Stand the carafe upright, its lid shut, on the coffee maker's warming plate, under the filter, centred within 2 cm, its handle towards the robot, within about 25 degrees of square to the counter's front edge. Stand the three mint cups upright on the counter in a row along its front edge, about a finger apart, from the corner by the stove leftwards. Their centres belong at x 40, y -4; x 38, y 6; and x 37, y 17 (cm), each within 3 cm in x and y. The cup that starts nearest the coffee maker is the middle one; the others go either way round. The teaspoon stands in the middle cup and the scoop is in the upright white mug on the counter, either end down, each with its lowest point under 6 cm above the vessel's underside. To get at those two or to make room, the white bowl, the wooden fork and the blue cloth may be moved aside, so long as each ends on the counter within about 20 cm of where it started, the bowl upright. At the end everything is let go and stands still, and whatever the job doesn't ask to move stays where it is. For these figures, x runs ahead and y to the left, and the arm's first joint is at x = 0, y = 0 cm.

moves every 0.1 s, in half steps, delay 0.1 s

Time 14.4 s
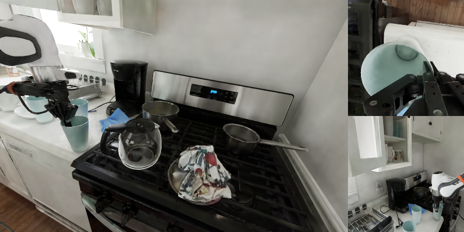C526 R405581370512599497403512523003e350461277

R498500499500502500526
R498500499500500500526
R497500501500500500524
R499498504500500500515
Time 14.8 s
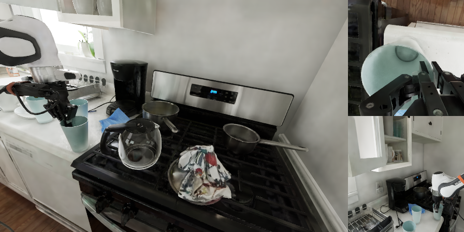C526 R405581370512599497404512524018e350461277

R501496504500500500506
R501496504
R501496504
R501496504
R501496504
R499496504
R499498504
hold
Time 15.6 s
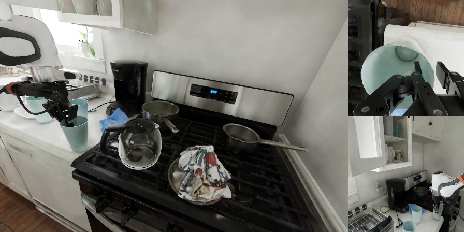C526 R405581370512599497404512524028e350461277

R493454502
R489410503
R474386527500504500500
R458378549502506501500
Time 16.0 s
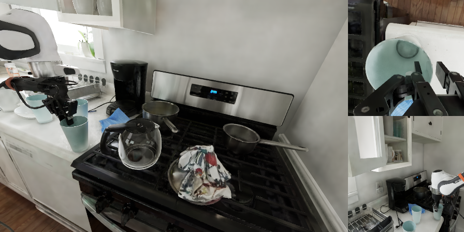C526 R405575371512599497404513524028e349461275

R447418571501510503500
R441460582498514506500
R444494587496516507500
R460512565493512508500
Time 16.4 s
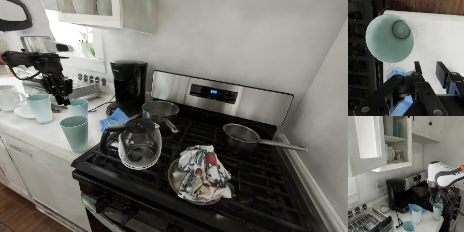C526 R399561381515599499405515529028e347462273

R462518570493512508505
R462516576495514509505
R454512588495516509500
R462510570495512509500
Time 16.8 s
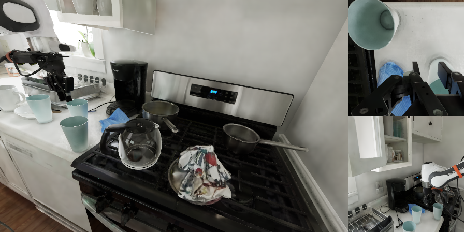C526 R394561390515599498407515534034e350460282

R459512573495512509500
R458512577495514509500
R456510582495514509500
R463510568496510507500
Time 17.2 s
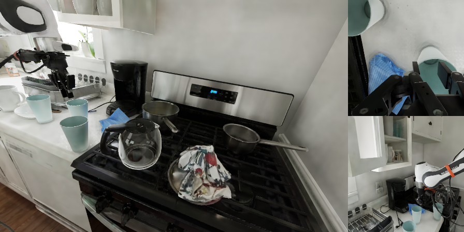C526 R389562401514599498409514540034e354460291

R467512561494510506500
R472512552494508506500
R476510547494508504500
R480508542494506504500
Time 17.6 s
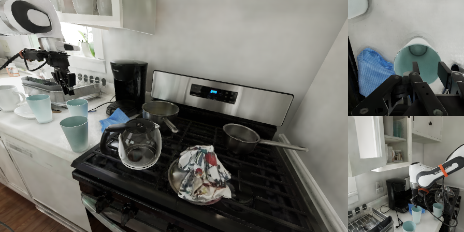C526 R385562410512599497411512544034e357460299

R484508535495506503500
R487508527493504502500
R488508523493504502500
R489508522493504502500
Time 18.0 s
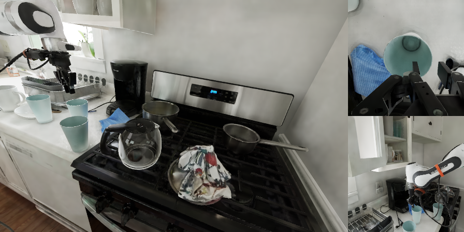C526 R382562415511599497412511547033e358461303

R489508522495504503500
R489510520495502503500
R491510514
R493508508
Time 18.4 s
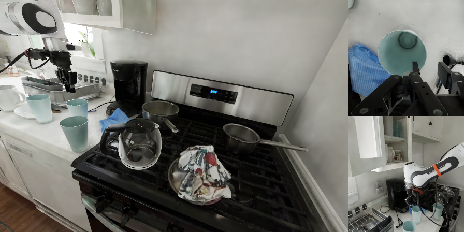C526 R381562418511599497413511548033e359462306

R495508503
R496508501
R496508499
R496508499
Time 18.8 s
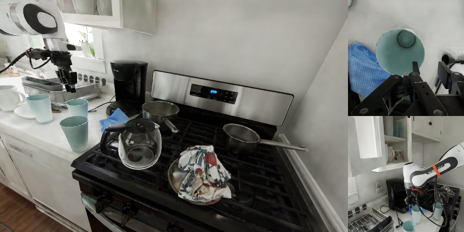C526 R381562418511599496413511548033e360462307

R497506501
R499504502
hold
hold
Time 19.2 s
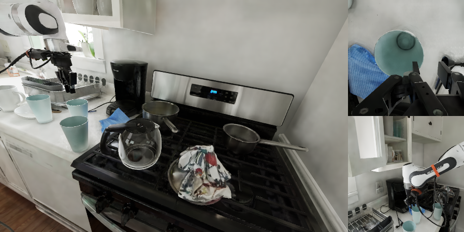C526 R380563418510599494413512548033e360462308

hold
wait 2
R503528492
R503550486
R501560484
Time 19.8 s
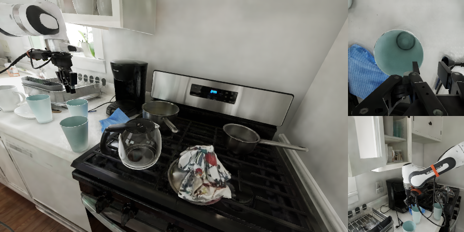C526 R380564418510599493413512548033e360462309

R502566488
R503560492
R504552495
R503538497
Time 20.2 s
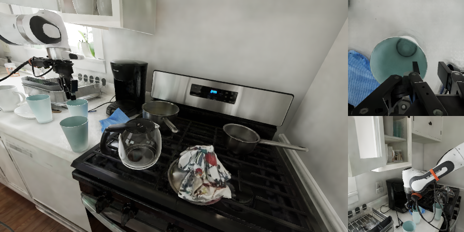C526 R381572417510599492413513548033e361463311

R503532497
R503528497507500498500
R503528497507500498500
R503528497
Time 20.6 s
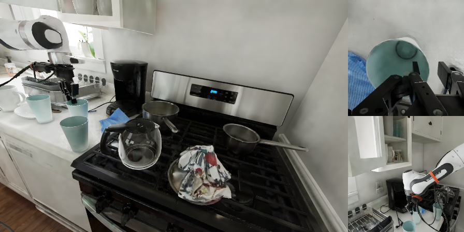C526 R381576416510599492413513548033e362463312

R503530497
R505530497
R503524497
R503518499504500499492
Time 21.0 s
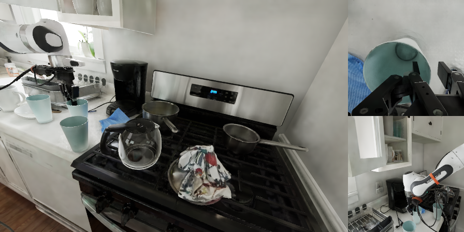C526 R381579416510599492413513548033e362464313

R503512499504500499492
R503508499504500499494
R503508499
R503508499
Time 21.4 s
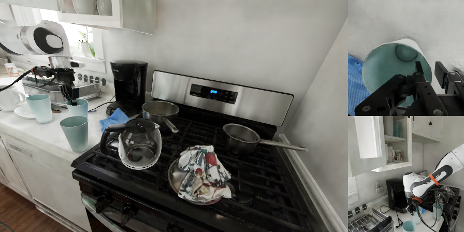C526 R381580416510599492413513548025e363464313

R503508499
R501506496
R501502496
R501498496
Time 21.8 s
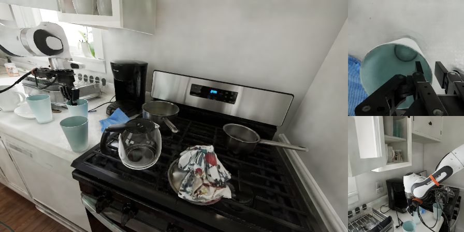C526 R381581416510599494413512548025e363464313

R501496498
R503494499500500500475
R501494498500500500475
R501496496500500500477
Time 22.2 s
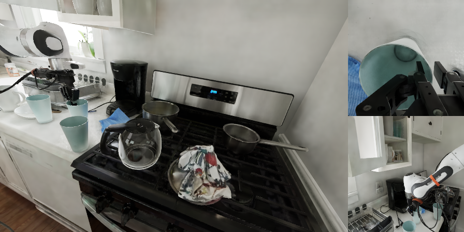C526 R381581416510599494413512548018e363464313

R501498496500500500487
hold
hold
hold
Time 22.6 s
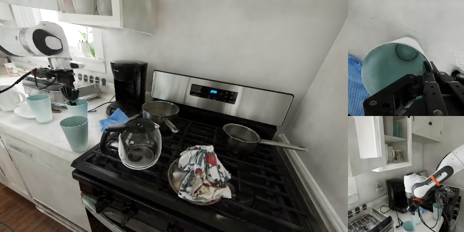C526 R382581416511599494413512548003e362463312

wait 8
R497458489
R497416476
R497416446
R495430420
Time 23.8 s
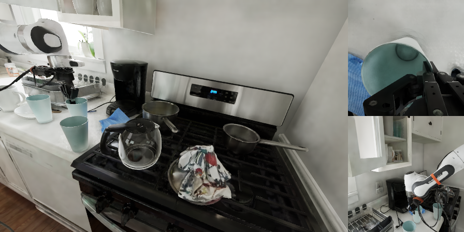C526 R382577415511599494414512549003e361463309

R494456399
R494480411
R495492408
R493494407
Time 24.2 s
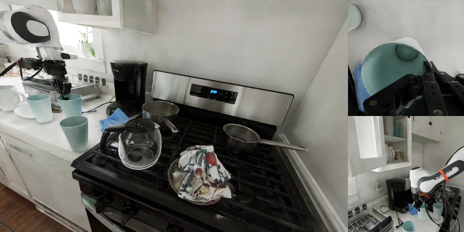C526 R382570404511599494414513549003e356460297

R493496401
R494494422
R494504430
R492514442
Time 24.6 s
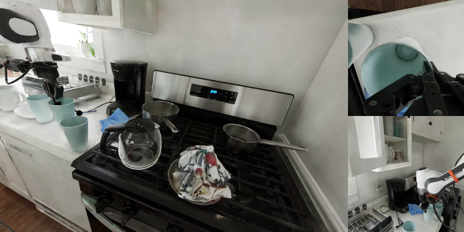C526 R382571391511599493414513549003e351460288

R491522451
R492520468
R493520483
R494520498
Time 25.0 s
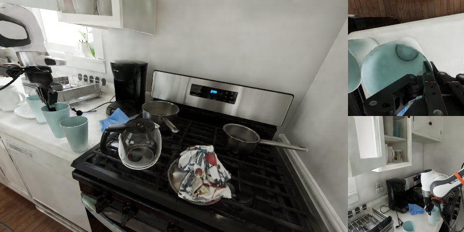C526 R382574383511599492414514549003e349460282

R494520504
R496520507
R495520509
R494520511
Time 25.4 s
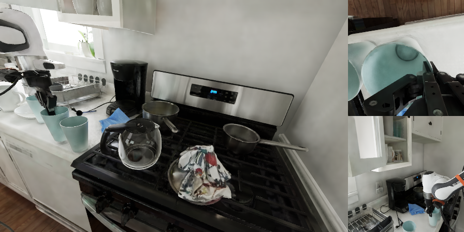C526 R382577382512599493414513549003e349460281

R496520513
R496520513
R496514513
R496508513
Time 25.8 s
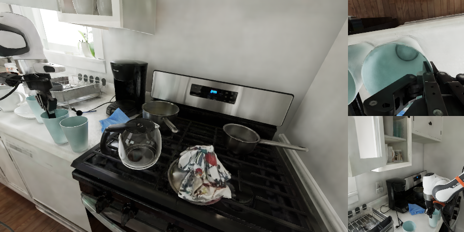C526 R382580381511599494414513549003e349460282

R497504514
R497502514
R497502514
R497502514
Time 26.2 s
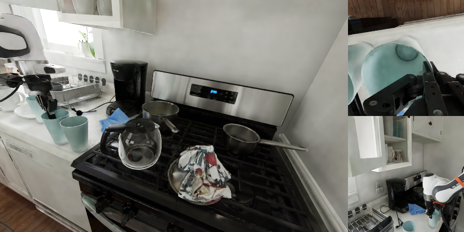C526 R382581382511599494414513549003e349460282

R496500511
R497500509
R497500509
R497500508
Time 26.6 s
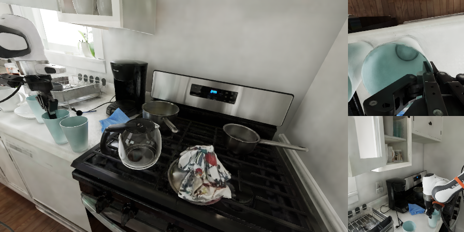C526 R382581383511599494413512548003e350460283

R497500503
hold
hold
hold
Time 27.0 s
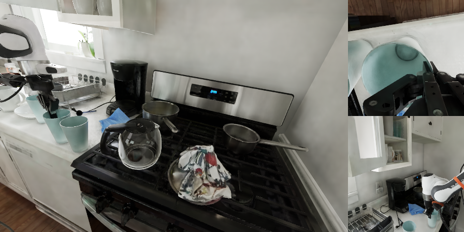C526 R382581384511599494413512548003e350460284

R499500497500500500525
R499500497500500500525
R499500497500500500524
R501498496500500500514
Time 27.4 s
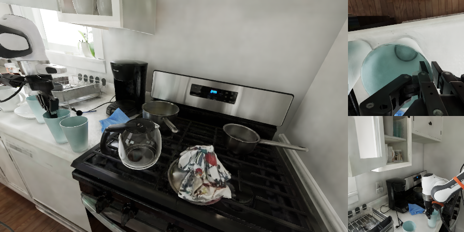C526 R381581384510599494413512548018e350460284

R503498497501500498505
R503498497
R503498497
R503498497
R503498497
R503498497
R503498497
R503498497
R498456499
R494414500
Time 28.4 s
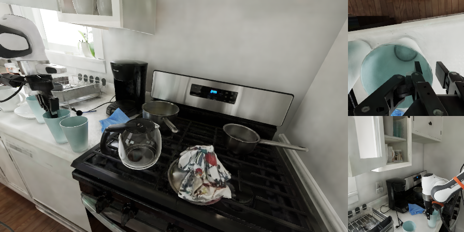C526 R381581384510599495413511548028e350460283

R474388515
R452374530
R430408546
R417448554
